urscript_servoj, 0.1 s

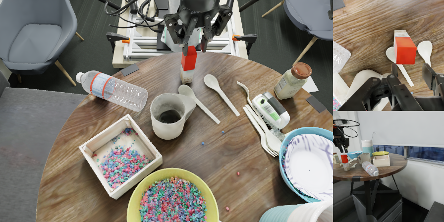R joints -9 -41 8 -144 6 109 -19, 363 7 143, 9 2 -100, -27 96 -1, 42. Camera 727 -50 535, -45 -1 -89, -2 100 0
servoj([-0.1565, -0.7141, 0.1365, -2.5150, 0.1063, 1.9070, -0.3384])
rq_move(135)

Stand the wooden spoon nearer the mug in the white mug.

servoj([-0.1550, -0.4374, 0.2135, -2.2187, 0.0184, 1.7329, -0.3784])
rq_move(165)
